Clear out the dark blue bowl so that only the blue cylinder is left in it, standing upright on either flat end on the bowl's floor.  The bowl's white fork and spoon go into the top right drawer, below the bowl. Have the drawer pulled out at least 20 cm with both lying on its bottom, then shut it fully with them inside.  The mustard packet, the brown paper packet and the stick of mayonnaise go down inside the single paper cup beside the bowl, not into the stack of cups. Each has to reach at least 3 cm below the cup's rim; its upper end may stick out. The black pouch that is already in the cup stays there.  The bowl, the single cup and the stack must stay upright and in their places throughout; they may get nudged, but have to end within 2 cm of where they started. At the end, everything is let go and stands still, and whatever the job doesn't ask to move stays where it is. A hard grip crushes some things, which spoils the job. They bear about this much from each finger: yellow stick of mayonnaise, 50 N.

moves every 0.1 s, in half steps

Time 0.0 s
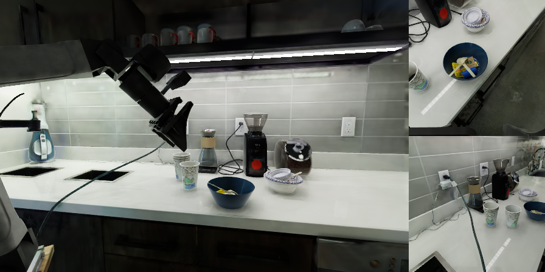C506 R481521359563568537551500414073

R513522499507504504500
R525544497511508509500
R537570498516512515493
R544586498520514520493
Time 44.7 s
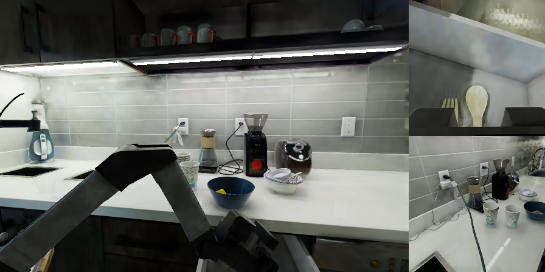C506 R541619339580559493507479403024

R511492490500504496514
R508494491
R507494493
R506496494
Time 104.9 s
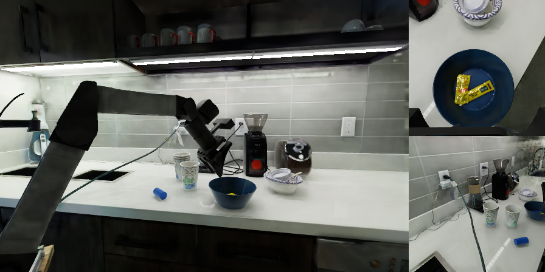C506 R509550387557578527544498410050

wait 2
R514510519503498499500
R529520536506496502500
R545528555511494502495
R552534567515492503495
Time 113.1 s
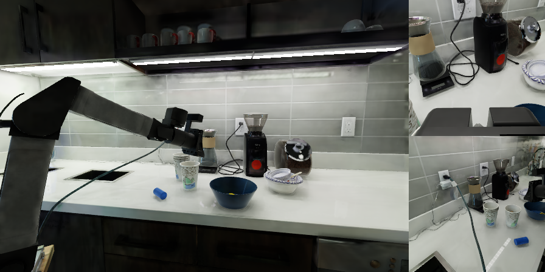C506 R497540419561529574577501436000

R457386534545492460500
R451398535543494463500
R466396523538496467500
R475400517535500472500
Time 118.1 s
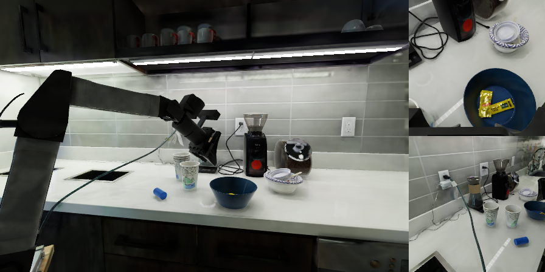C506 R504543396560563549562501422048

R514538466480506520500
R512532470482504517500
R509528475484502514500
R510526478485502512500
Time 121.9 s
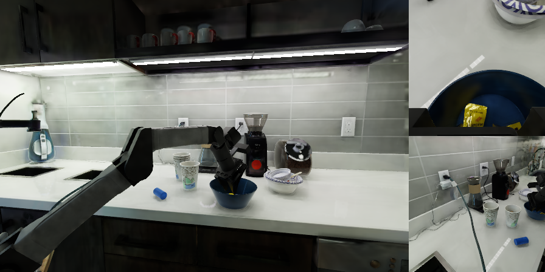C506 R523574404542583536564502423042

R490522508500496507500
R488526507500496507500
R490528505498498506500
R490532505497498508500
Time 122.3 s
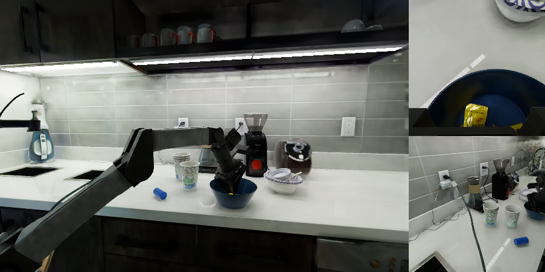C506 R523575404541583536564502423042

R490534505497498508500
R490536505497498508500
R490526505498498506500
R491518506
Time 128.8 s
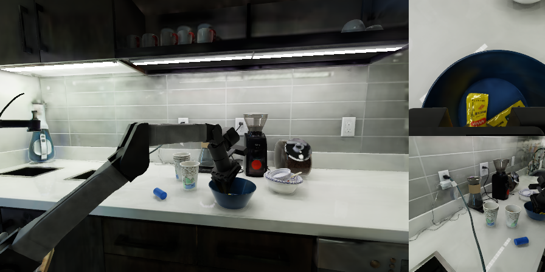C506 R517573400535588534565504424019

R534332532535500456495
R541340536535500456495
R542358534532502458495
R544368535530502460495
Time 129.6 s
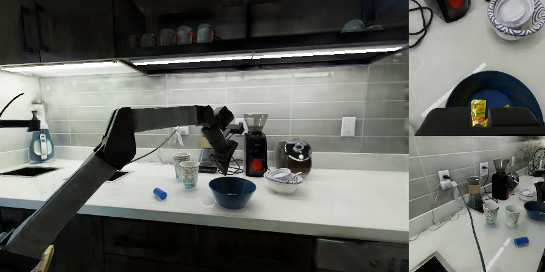C506 R518554401547577543565502424000

R504356538539494458500
R488346545545490453500
R499350547543490456500
R500334552549490450500
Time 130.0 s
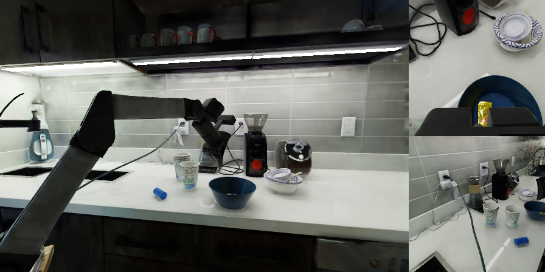C506 R514545403552568551568503427000

R515360547543494459500
R495378544543492459500
R481380552547490457500
R460386558552488453500
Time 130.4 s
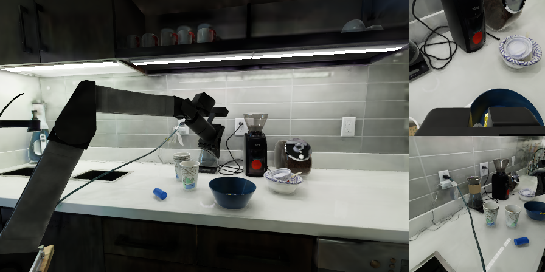C506 R510540406557557560571503430000

R456374569558486447500
R459370571559488445500
R463370569559490445500
R468376560557492449500
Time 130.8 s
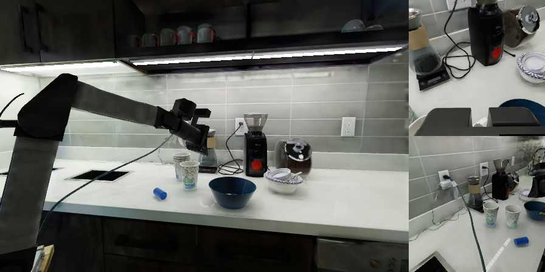C506 R500538415558539572577502436000

R472382551554494454500
R475390543550498459500
R472396539547498461500
R465410539543500466500
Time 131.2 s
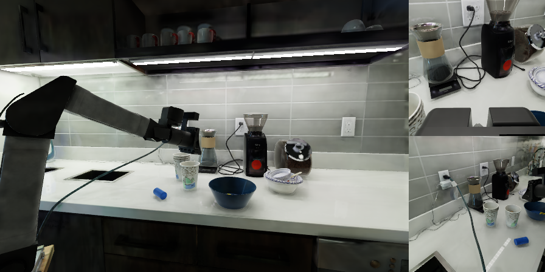C506 R493538421558525577580501440000

R462422537540500471500
R475418527535502475500
R481422521533502478500
R486420517533504478500
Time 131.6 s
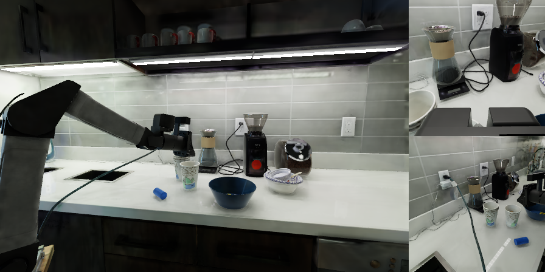C506 R488540425558518579581499441000

R485430516531504482500
R483436515527502484500
R487432516527502484500
R494432513527502484500
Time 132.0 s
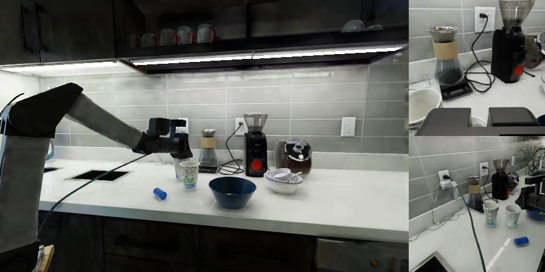C506 R484542427559515579581499441000

R494436513526502486500
R492440512525502487500
R491444513522502488500
R491448513522502488500
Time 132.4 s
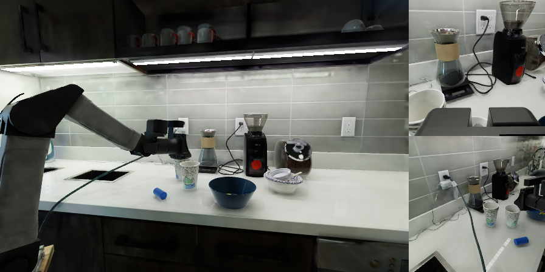C506 R483542428559513580580498440000

R495446511521502490500
R499446509521502490500
R505444508521502490500
R505444508521502490500
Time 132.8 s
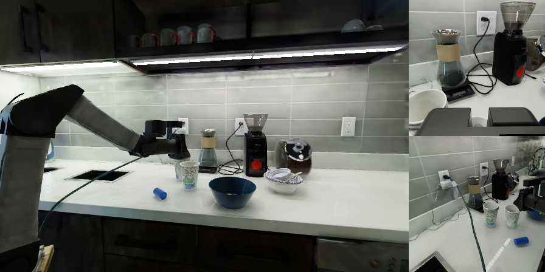C506 R482542428560512579580498440000

R503446507520500491500
R503448507520500491500
R501452506517500492500
R501458506514500493500
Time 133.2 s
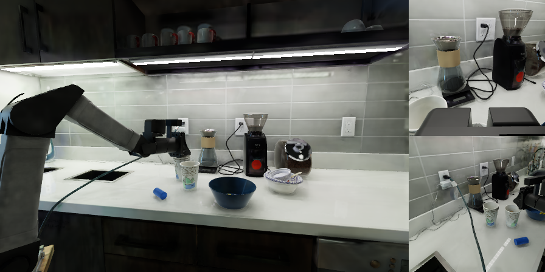C506 R482539429560507580580499440000

R501468503510500495500
R499476502507500497500
R500484500
R498488499
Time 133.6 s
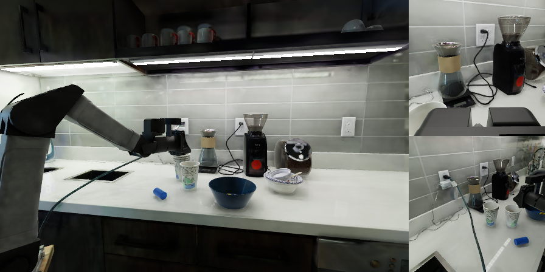C506 R483536429560504580580500440000

R498488499
R498490499
R498492499
R500494500
hold
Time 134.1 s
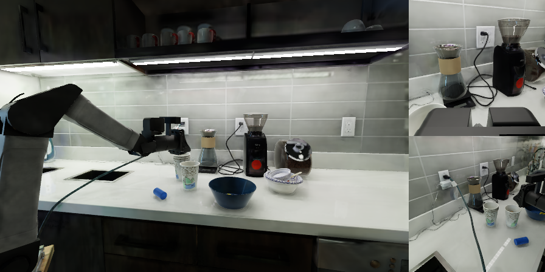C506 R482535429560503580580500440000

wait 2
R516502479490502508511
R530502457483506515511
R542502434473508523520
R553506418470508528512
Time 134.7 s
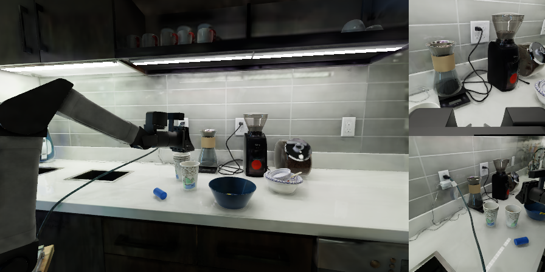C506 R485534425562510578578500438017

R539518432471506527507
R531540434466504530510
R526558434460502536512
R517556447467500533507
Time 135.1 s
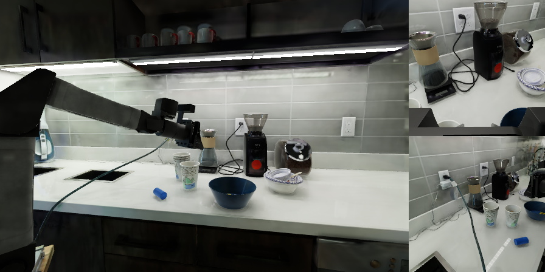C506 R494530414564526572574501433037

R525560440464502534507
R528576435459504538509
R533592431453504543513
R535600427452506545506
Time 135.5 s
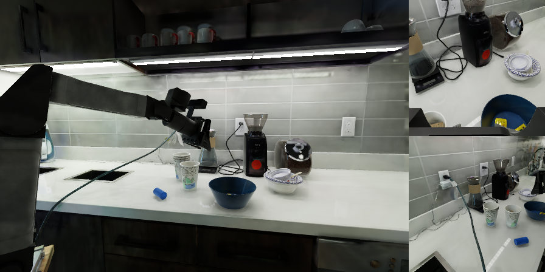C506 R500531405563543564571501429050

R518598443459502538505
R506598449462500537505
R502590456466498535505
R509576460469500530500
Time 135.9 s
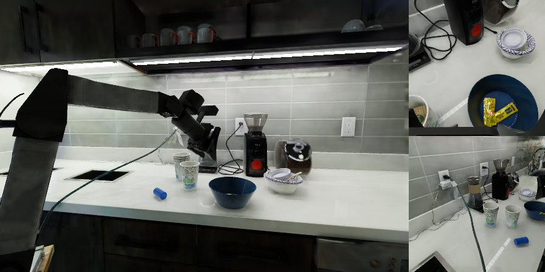C506 R503539399558559556569500427056

R512568460474502526500
R508564465476500523505
R508558469480500520505
R509554475481500519500
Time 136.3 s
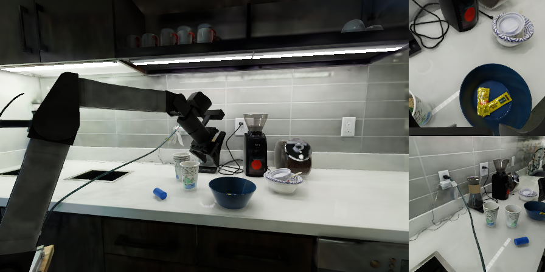C506 R505543394553569549568499426060

R509552475482500517500
R511550476483500515500
R511550476485502516500
R510548478486502515500
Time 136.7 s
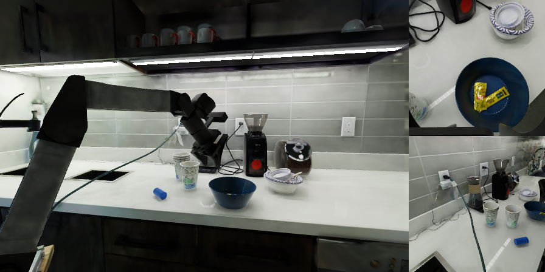C506 R505545392551574545567499426060

R509544482488500511500
R507540485491500511500
R506536490492500509500
R510534492493500507500
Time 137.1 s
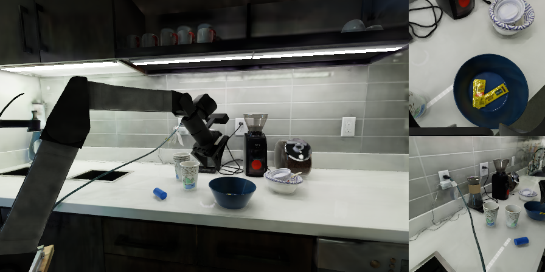C506 R505546391549575544567499426060

R510534492493500507500
R510536492494500506500
R507532493494500506500
R503522495
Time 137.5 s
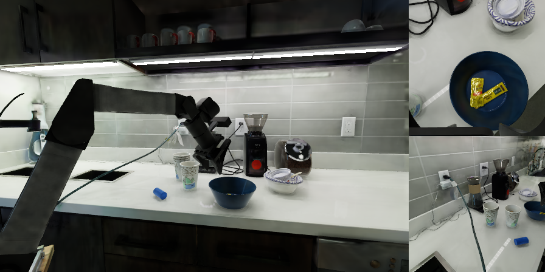C506 R506549390548577542567499426060

R499512497
R498508499
R498504499
R498504499
R498504499
R498504499
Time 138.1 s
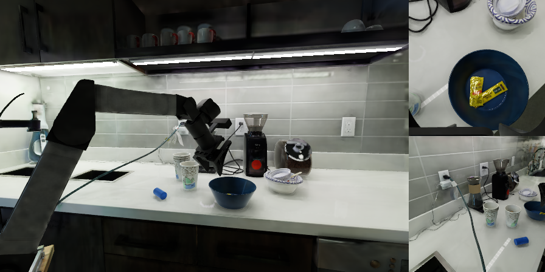C506 R506550390548578541567499426060

hold
hold
hold
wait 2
R515510514502500501495
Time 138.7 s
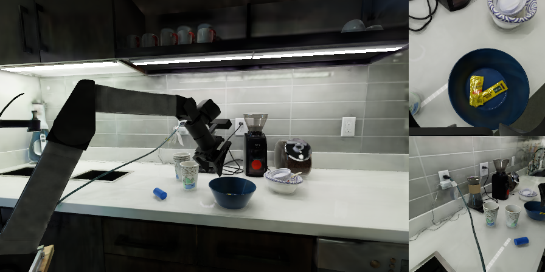C506 R506550390547578541567499426059

R530520531502500501495
R548530550502500501495
R556530560503502499495
R544516550504502498495
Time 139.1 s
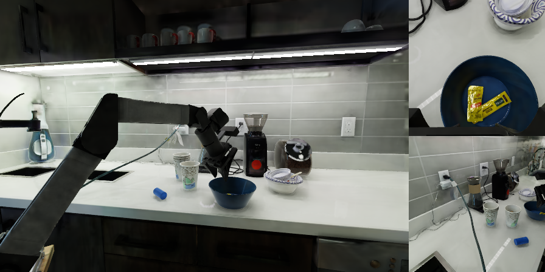C506 R514558396546579540567499426047

R539516547504502500495
R539520551503502502495
R530514543503502502495
R510534528498502506500
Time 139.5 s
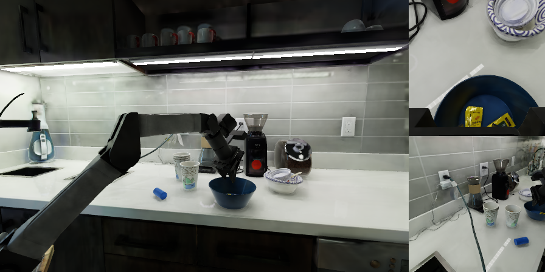C506 R522562402547578541566500425041

R491548513495502511500
R491550513494500510500
R495548516495500508500
R496536514496500507500
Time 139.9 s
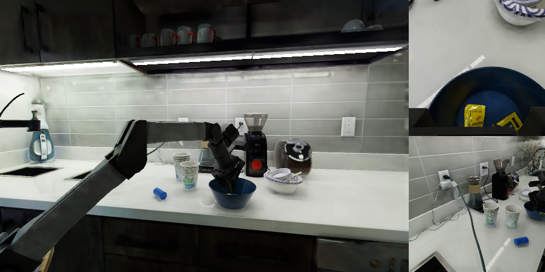C506 R521572402541583537566500425042

R496524514497500505500
R497514512
R499506513
R497508512502502501500
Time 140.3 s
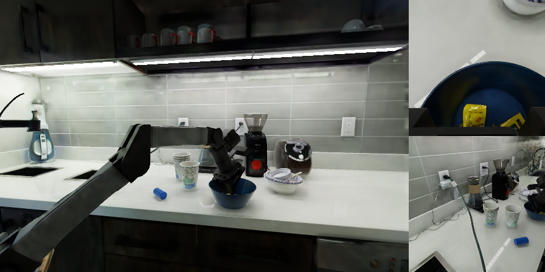C506 R521576402539585535566501425042

R499508513
R499508513502502501500
R499514513
R499520513499500502500
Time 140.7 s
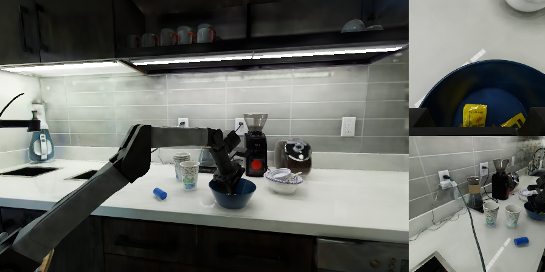C506 R520577402538585535566501425042

R499520513
R499514513
R500504514
R500502514
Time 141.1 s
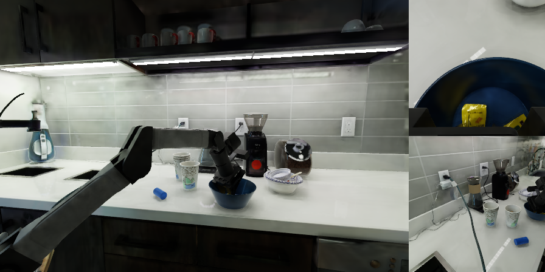C506 R520579402538586534566501425042

R500502514
R500502514
R500502514
R500502514
R500502512
R500502507
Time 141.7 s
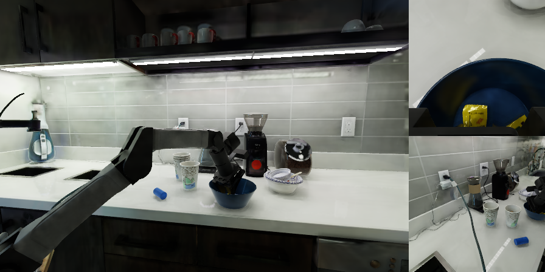C506 R521579402539586534566500425042

R500502504
R500502504
R498502503
R498502503
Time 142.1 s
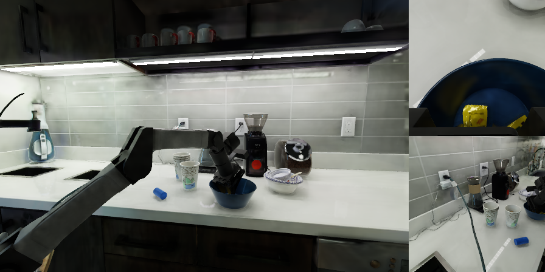C506 R521579403539585534565500424042

hold
hold
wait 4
R498502499501500503495
R498502499501500503495
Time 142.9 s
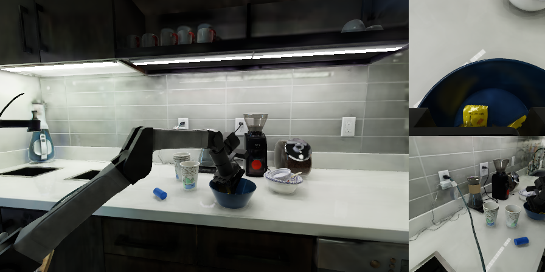C506 R521579403539585534566500424041

R498502499499500502493
R498502499499500502493
R498502496499500502493
R498502496499500502493
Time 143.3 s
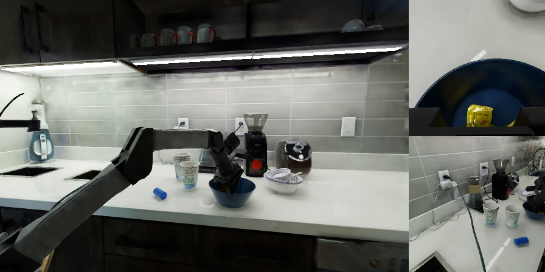C506 R521579404539585535566501425029

R498502496499500502495
R498502496499500502495
R498502496499500502507
R498502496
R498500496
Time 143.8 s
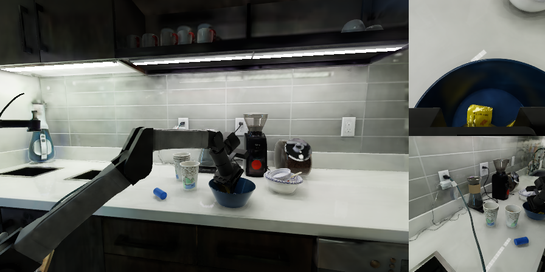C506 R521579404539585535566501425029

R498496496
R498492496
R498488496500500500500
R499482497501500498500
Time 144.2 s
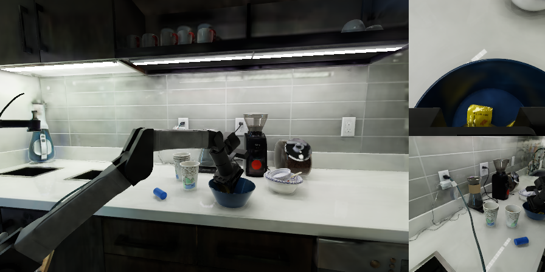C506 R521579404538585535566501425029

R502476497502502497500
R502470497503502495500
R502462497504500493500
R502464497504502493500
R502464497504502493500
R502464497503502495500
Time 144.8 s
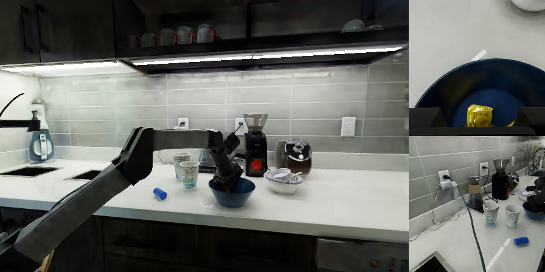C506 R521579404538585535566501425029

R502464497503500495500
R502464497503502495500
R501464498503500495500
R501464498503500495500
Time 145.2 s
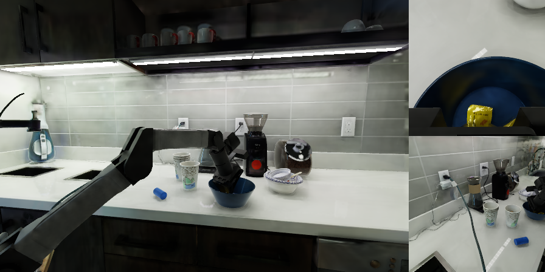C506 R520579403537586535566502425029

R506466502503500492500
R509468504504500491500
R511476505504500491500
R511486502503502492500
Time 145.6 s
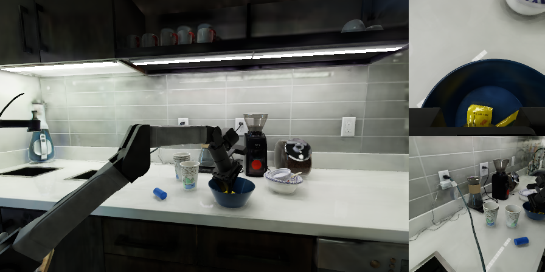C506 R519575403539585536566502425029

R509498504
R508508503
R504514500
R501514498
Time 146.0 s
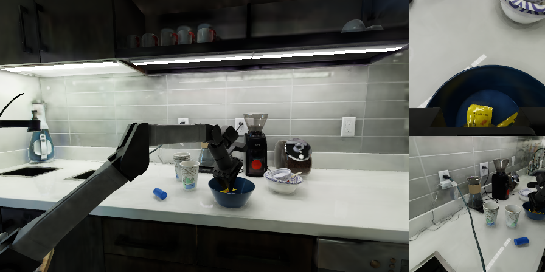C506 R521573404541583537566501425029

R498516499
R498512499
R500504500
hold
